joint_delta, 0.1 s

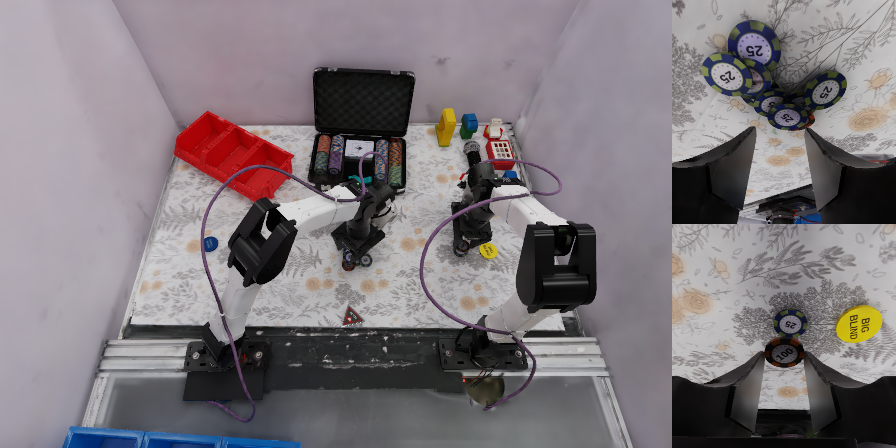R joints 1 92 59 -46 -1 2, 279 -298 55, 19 2 -98, -2 -100 -3, 38. L joints -50 124 97 -59 -2 -1, 262 8 37, 7 -3 -100, -75 -66 -3, 49. Camera -184 24 935, 51 2 -86, 0 -100 -2

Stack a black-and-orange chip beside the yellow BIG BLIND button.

R500491479515508484489 L495493521471505500501
